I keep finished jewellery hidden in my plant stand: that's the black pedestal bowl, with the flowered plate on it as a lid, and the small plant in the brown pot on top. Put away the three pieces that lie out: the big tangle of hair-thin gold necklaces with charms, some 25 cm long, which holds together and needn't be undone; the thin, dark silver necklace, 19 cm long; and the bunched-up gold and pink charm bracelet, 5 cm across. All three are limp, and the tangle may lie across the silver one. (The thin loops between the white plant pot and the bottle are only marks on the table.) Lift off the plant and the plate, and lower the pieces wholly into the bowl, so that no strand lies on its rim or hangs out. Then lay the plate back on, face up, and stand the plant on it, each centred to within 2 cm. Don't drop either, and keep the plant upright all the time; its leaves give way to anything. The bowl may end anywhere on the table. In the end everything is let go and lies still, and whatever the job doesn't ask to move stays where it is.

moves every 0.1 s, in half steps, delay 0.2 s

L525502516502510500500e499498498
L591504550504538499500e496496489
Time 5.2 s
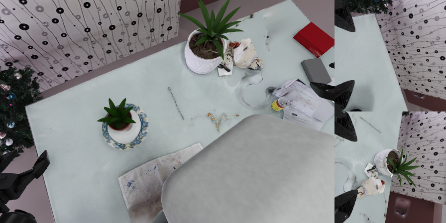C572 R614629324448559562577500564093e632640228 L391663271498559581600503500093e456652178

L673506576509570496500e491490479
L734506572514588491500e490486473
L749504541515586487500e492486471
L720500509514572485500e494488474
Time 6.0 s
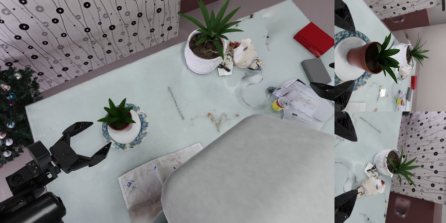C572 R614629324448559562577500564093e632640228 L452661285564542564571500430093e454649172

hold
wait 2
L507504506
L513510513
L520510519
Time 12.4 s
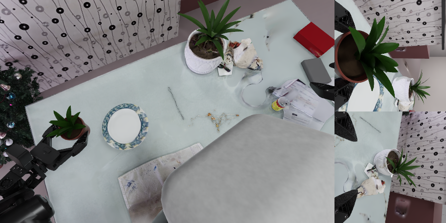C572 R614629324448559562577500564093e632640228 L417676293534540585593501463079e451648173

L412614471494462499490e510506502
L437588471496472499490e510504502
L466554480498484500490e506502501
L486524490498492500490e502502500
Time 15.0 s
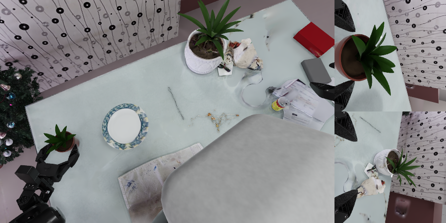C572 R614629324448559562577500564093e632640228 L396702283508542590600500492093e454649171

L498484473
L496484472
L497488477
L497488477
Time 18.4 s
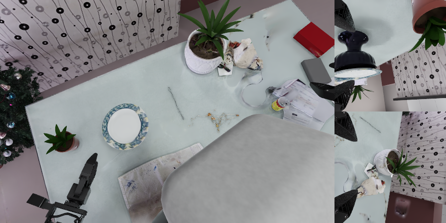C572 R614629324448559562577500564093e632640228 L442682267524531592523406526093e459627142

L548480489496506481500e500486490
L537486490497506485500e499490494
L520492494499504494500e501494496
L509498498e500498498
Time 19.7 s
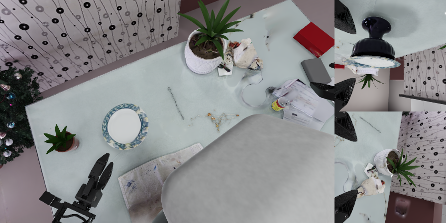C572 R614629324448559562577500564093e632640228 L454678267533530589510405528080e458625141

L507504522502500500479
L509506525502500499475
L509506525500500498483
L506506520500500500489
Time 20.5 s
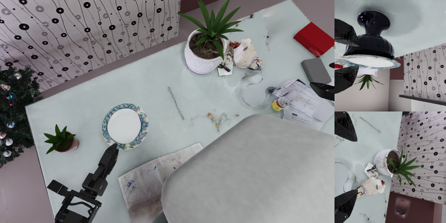C572 R614629324448559562577500564093e632640228 L457680275533530590510404528039e458630145

L500500502500500500462
L500500502500500500471
L500500502500500500490
hold
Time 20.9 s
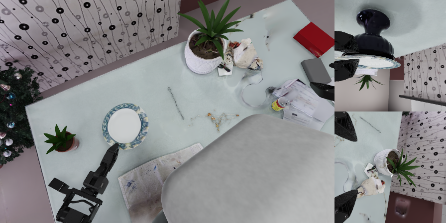C572 R614629324448559562577500564093e632640228 L457680276533529590510404528003e457631146

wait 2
L498490500
L498478500
L500474500
L500472500
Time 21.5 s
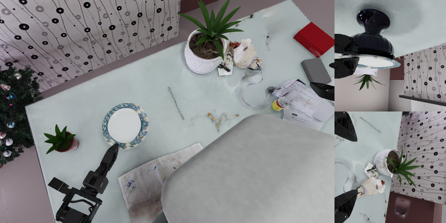C572 R614629324448559562577500564093e632640228 L457678276533530589510405529003e457630145

L501464502
L500468502
L501478502
L501488502
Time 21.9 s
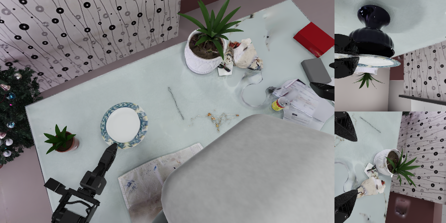C572 R614629324448559562577500564093e632640228 L457674276533531589510405529003e457629144

L501492502
L501492502
L501492502
L502492500
L500496500
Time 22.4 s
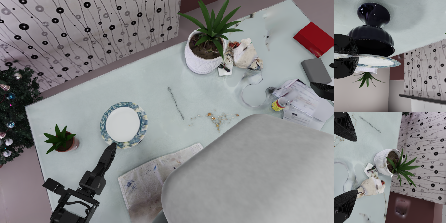C572 R614629324448559562577500564093e632640228 L457673276533530589510405529003e457629144

hold
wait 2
L456498520500490500498e483506510
L351494565500470500498e442514537
L264486592500454502498e407516560
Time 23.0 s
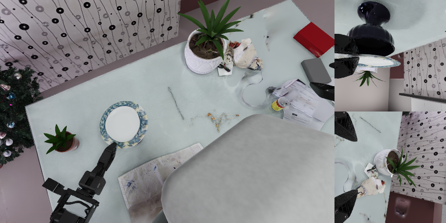C572 R614629324448559562577500564093e632640228 L454672277531529590509404528003e454629146

L291480575499462504498e419508555
L401486534500484502498e461502528
L479496509
hold
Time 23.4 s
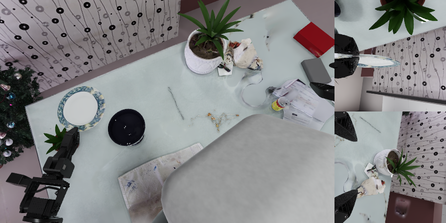C572 R614629324448559562577500564093e632640228 L418669291509530595502404530003e443631153

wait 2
R497504503e500500502
R493512513e497502503
R482526524498498501500e496506509
R471540534498496501500e493508513
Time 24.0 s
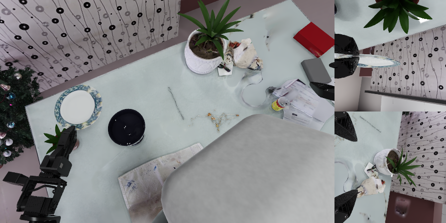C572 R614630325449559562577500564093e632641229 L418669291509530595502405530003e442631154

R459554544496494501500e490510516
R445566551495492503500e487514520
R431576556495492503500e485514521
R417584554495492503500e482516523
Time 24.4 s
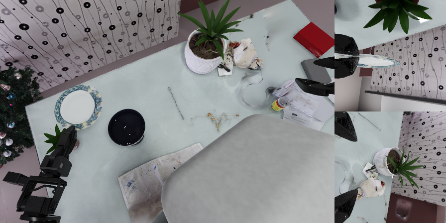C572 R607640334447560560575501566093e630643231 L418669291509530595502405530003e442631154

R400592550494490501500e480518524
R385600542494488501500e477518525
R373602533494488501500e476518523
R365604523494490501500e474516523
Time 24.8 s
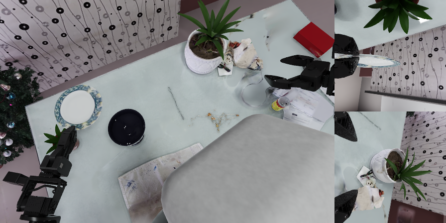C572 R589658345444562555572503569093e626646236 L418670291509530595502405530003e442631154

R356602509496488499500e475516521
R351602493494488499500e473516518
R351598479494488499500e473514518
R356590468497488497500e475514517
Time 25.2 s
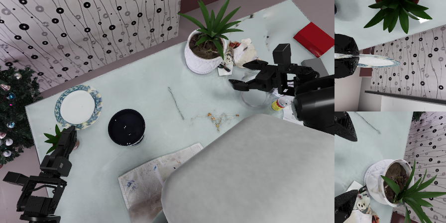C572 R562679349442564551568503573093e621649240 L418670291509530595502405530003e442631154

R365586455497488495500e476512513
R377578448497490495500e476510513
R390570443497490495500e479510509
R405560442499492496500e482508508
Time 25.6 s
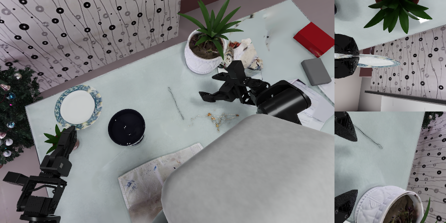C572 R536696342442567546564502577093e617651243 L418670291509530595502405530003e442631154

R420550446499492496500e486506507
R437540452499492498500e488504505
R455526465e491504504
R475516477499498498500e495502503
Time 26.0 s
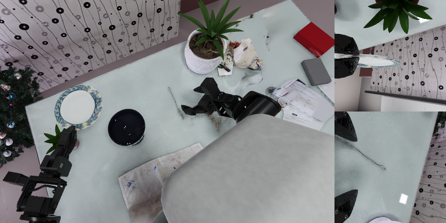C572 R521707332442569543560500580093e614652244 L418670291509530595502405530003e442631154

R488506491e495502503
R496500499
hold
hold
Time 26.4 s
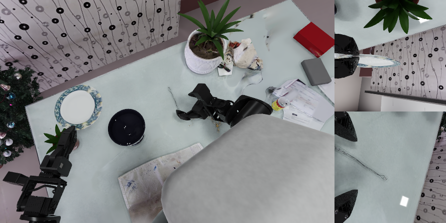C572 R517708330442569543559500581093e613653244 L418670291509530595502405530003e442631154

hold
R496506501500506500486
R491510504500512500486
R487514501500514500472
R487516501500514500478
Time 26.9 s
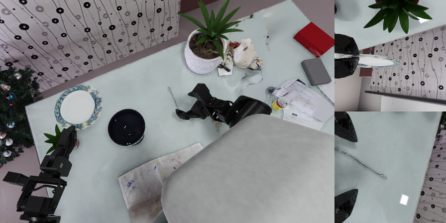C572 R517709330444569545562499578084e610654243 L418670291509530595502405530003e442631154

R487516501498516501469
R487516503498516501478
R488518505500514500473e479506495
R490522506500514500481e485504501
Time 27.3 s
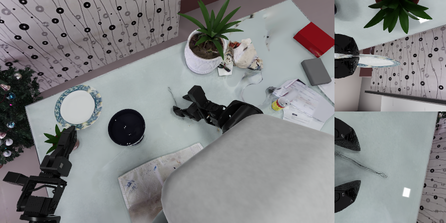C572 R514712331449569551571500571051e605656240 L418670291509530595502405530003e442631154

R491520502500506500488
R492518500500502500495
R496514501
R498510500e511498513
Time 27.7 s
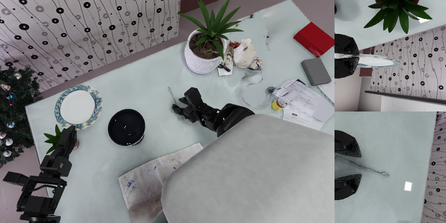C572 R513716332452569554575499566033e602656240 L418670291509530595502405530003e442631154

R500508502e516496518
R501510502
R502510500500500500468
R505510497499500498468
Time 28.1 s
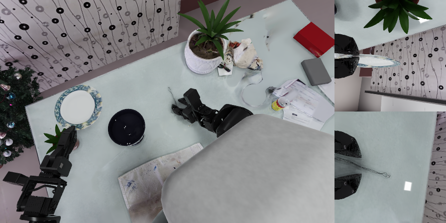C572 R512717332452569555575500566033e603656241 L418670291509530595502405530003e442631154

R507510496499500498477
R509510496499500498495
R509510496
R509510498
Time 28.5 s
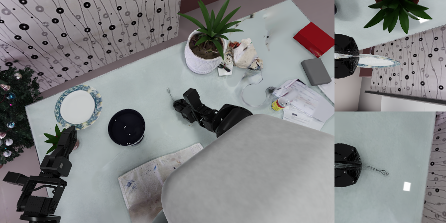C572 R512717332451568555575500566003e603656241 L418670291509530595502405530003e442631154

R507510498
R507498498
R507486498
R504482499
R498472501500494502499e520494521
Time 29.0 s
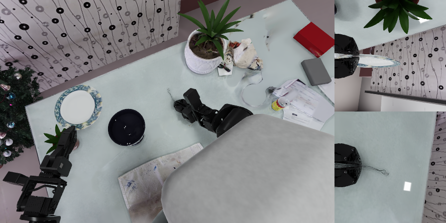C572 R513717332453570554575499566003e604656242 L418670291509530595502405530003e442631154

R497466503501488502499e529490534
R498458510504486501499
R491458504502484500499
R490468506501490502499
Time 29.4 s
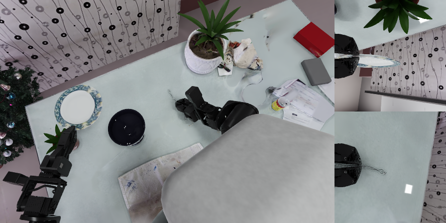C572 R514713331450570550570500571003e608654245 L418670291509530595502405530003e442631154

R492468506503486503499
R494468501501478502499
R496460507504476501499
R494470507504484501499
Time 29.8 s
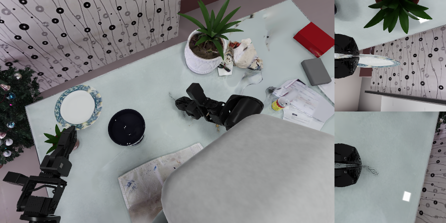C572 R513708331444570544562500579003e612652251 L418670291509530595502405530003e442631154

R493470502501484502499
R490466498500478502499
R494460507504476501499
R495470505503484503499
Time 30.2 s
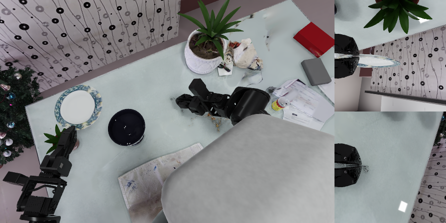C572 R513703331439570536551500586003e617649257 L418670291509530595502405530003e442631154

R493472502501484502499
R492466498500478502499
R494460507504474501499
R495472505504484501499
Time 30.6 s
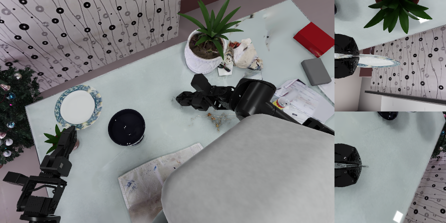C572 R513698330434570527538501592003e621644264 L418670291509530595502405530003e442631154

R497474503502484500499
R495468497500478502499
R496462507504476501499
R495474503502484500499
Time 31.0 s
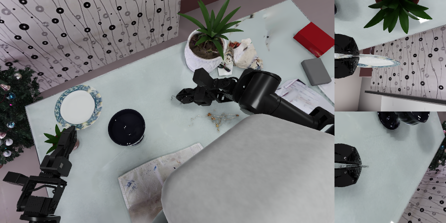C572 R513693330431570517525501597003e624640271 L418670291509530595502405530003e442631154

R495474503502484500499
R494470499501478502499
R497474505504484501499
R499488506
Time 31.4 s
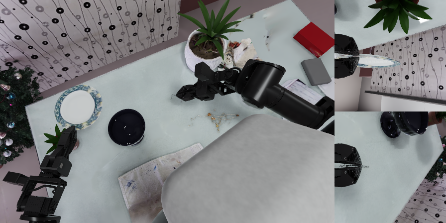C572 R512688330428569508511501599003e625635276 L418670291509530595502405530003e442631154

R494494499
R496496499
R496496499
R496494501
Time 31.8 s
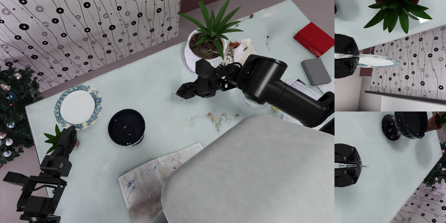C572 R513688331429570507509500600002e626634278 L418670291509530595502405530003e442631154

R496494501
R496496499
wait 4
R484490496497498503499e491504504
R443464482496490507499e468508523
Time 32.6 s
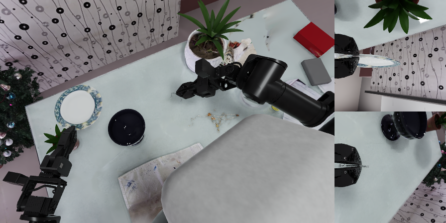C572 R512687331429570507509499600002e624634279 L418670291509530595502405530003e442631154

R391430464495478513499e433508548
R352392440494464517499e403502569
R338368420497456514499e381484585
R345356401502450511499e369464590
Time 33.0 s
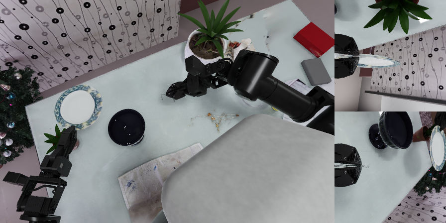C572 R494675323424564492493504600002e613634286 L418670291509530595502405530003e442631154

R368360388505448505499e371446582
R402384394509452498499e383436569
R435414412511462496499e408438550
R465450447507478496499e444456530
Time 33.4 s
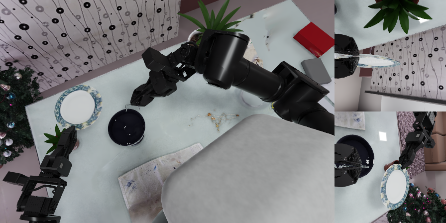C572 R467648300429562467459502591002e591627300 L418670291509530595502405530003e442631154

R489482479503492497499e477480511
R499498498
hold
hold
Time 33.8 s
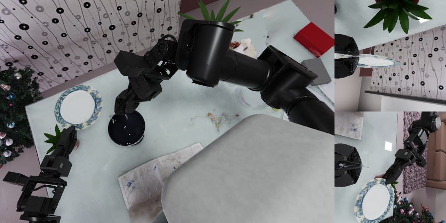C572 R463642294433564462450499587002e582621305 L418670291509530595502405530003e442631154

hold
hold
hold
hold
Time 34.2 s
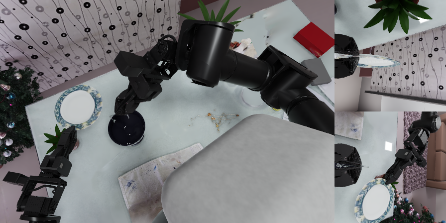C572 R463642294433564462450499587002e582621305 L418670291509530595502405530003e442631154

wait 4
R495518505e501506496
R487564513498502501499e506524485
R483626519e513546470
R495680511e520560458
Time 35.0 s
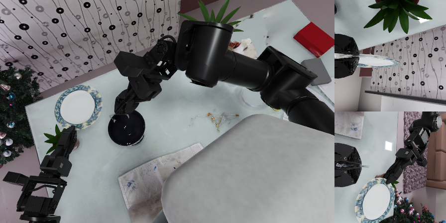C572 R461646295432563462450498587002e583624304 L418670291509530595502405530003e442631154

R510698494e522562452
R524680477499500494499e521552456
R522622476e516534469
R511552486e505514487
